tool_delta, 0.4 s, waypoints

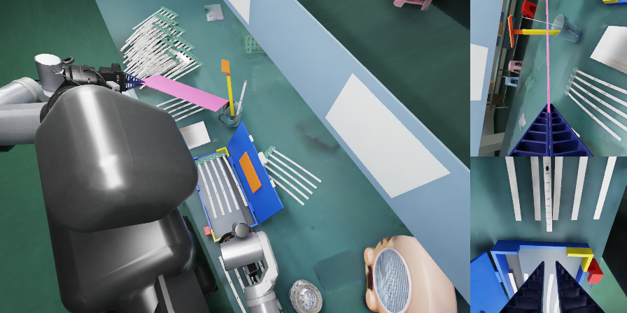R -2 899 96, -6 98 17, -91 1 -42, 18. L -357 697 639, 84 45 31, -25 82 -51, 3. Camera 969, 0 91 42, 100 0 0

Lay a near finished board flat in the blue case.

R551509494500505500501 L500500500500500500497
